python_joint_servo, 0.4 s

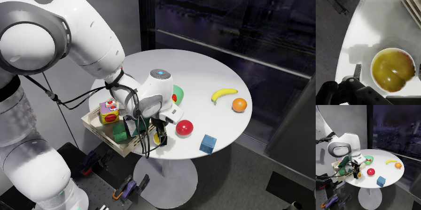R joints -3 4 -12 -152 1 156 29, 411 -116 38, 0 -1 -100, 69 72 -1, 80. Camera -33 -419 773, 58 41 -70, 58 -81 0
arm.servo_j([-0.058, 0.064, -0.205, -2.649, 0.013, 2.718, 0.501])
arm.gripper.move(0.080)

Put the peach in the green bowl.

arm.servo_j([-0.056, 0.093, -0.200, -2.655, 0.036, 2.753, 0.478])
arm.gripper.move(0.081)
